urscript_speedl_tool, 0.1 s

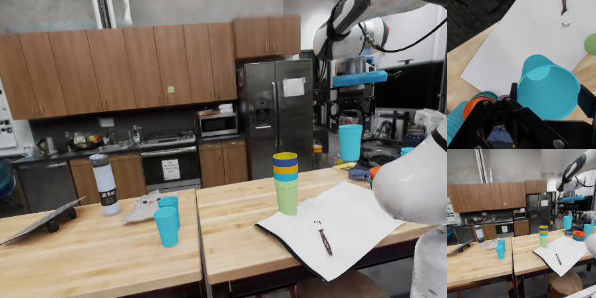R 416 159 765, 1 100 -5, -94 2 35, 74. Camera 479, -2 24 97, 99 10 0

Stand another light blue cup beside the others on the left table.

speedl(in_tool([0.147, 0.213, 0.056, -0.01, 0.00, -0.48]), a=5)
rq_move(157)
